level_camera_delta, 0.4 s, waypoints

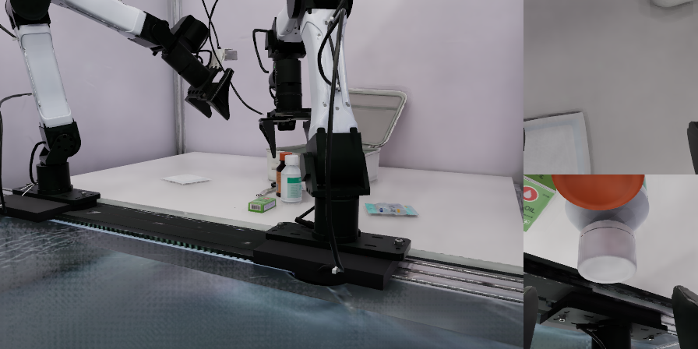R 65 122 892, 2 99 -15, 99 0 14, 70. L -112 53 1108, 63 63 45, 58 1 -82, 85. Camera 237, 0 19 98, 100 0 0

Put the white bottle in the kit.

R500561500506501501501 L500500500500500500501
